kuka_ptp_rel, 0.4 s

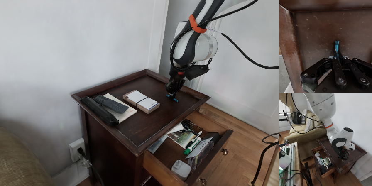R joints -20 41 3 -118 -5 160 -11, 549 -158 14, 0 0 -100, 3 100 0, 7. Camera 185 467 443, 59 -62 -52, -69 -72 7

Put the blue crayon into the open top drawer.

PTP_REL {A1 -0.13, A2 -12.37, A3 1.50, A4 -10.75, A5 0.82, A6 -0.07, A7 0.36}
GRIP(0.0)
